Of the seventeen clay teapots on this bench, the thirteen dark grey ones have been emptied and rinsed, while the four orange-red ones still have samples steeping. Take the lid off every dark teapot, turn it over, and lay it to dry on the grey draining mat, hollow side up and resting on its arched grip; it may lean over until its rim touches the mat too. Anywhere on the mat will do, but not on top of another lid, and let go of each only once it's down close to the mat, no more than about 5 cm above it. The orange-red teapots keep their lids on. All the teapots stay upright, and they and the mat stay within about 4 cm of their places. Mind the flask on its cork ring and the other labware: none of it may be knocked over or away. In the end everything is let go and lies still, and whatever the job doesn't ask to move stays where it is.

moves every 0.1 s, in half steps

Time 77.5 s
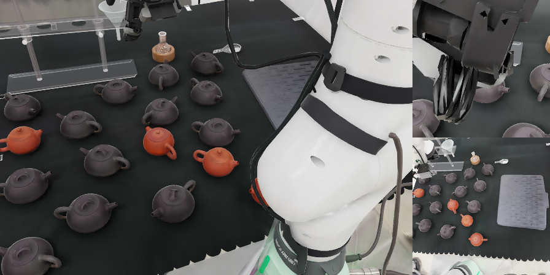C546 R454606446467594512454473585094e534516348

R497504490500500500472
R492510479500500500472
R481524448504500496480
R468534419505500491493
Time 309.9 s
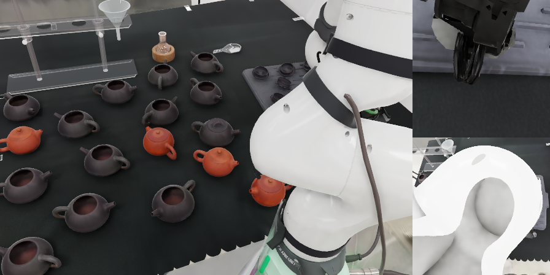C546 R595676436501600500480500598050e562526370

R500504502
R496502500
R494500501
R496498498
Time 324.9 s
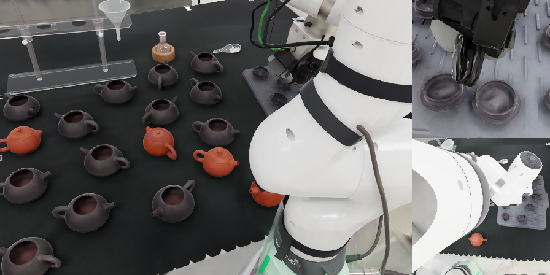C546 R573650456503595531593486534054e551516353

R600498492549518523490
R596500490544516522490
R599506490542516518490
R603512490540518516490
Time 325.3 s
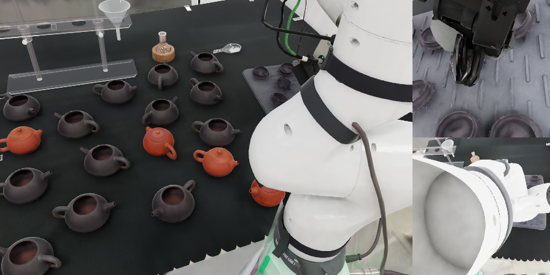C546 R584650456494587550595490528054e554517353

R609524487540518516490
R613532487538518518490
R619542482538516520490
R625548481540516522490
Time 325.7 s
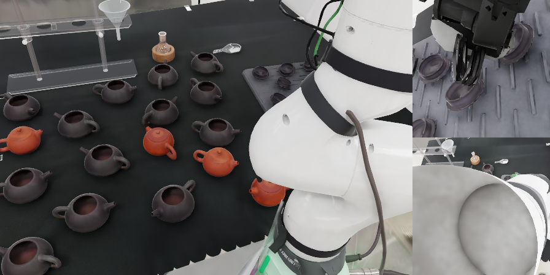C546 R600655453489573568597495522054e561520359

R620562476536516518490
R614574470530516515490
R588578471519514508490
R564574475511510505490
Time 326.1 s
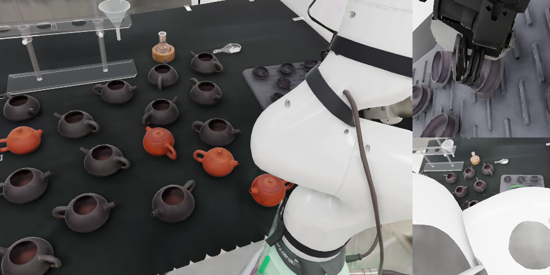C546 R613664449487562577598499518054e570527369

R541560486506508501490
R525544493504508502490
R520526498504510500490
R520514498504510500490
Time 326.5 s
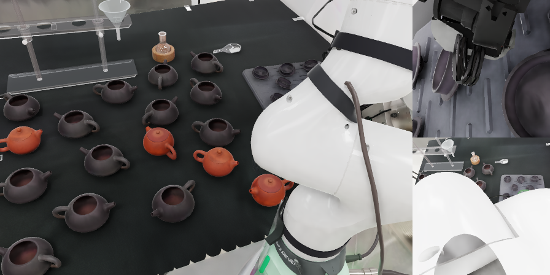C546 R616674446486562577598500519054e575533375

R518502498506510499490
R518496498506510499490
R518492498506510501490
R518492498504512502490
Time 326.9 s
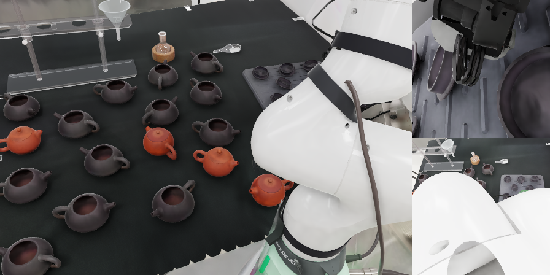C546 R616675447486562577598500518054e575534376

R518492496504512502490
R516494494504510500490
R511496493502506500490
R505498493
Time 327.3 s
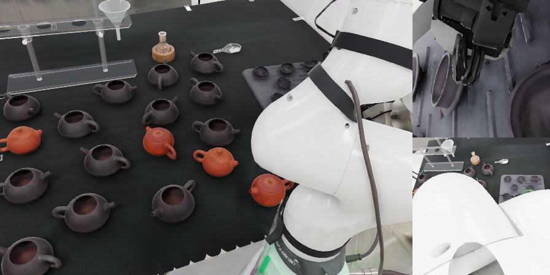C546 R618674447489560579599499514054e575534376

R499498494
R496498496
R494498497
R494498499
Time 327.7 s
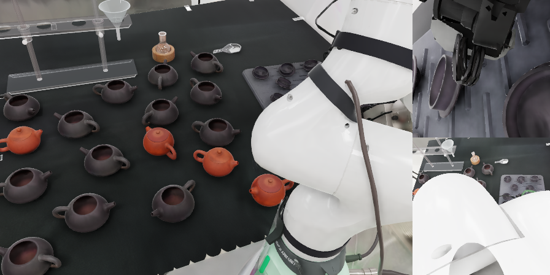C546 R618674446489561579599500514054e576534376

R496496500
R496496500
R496496502
R498496502
R498496502
R498496502
R498496502
R498496500
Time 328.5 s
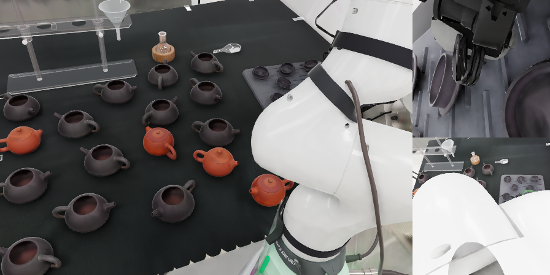C546 R618674446489561579599500514054e575534376

hold
hold
hold
hold
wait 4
